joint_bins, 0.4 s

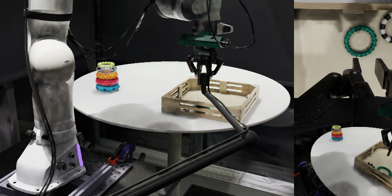R joints -41 7 10 -126 -3 132 -29, 466 -280 105, 0 0 -100, -1 100 0, 25. Camera -813 -697 503, 85 42 -32, 45 -89 0

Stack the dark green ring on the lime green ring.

123 137 126 128 126 137 123 105
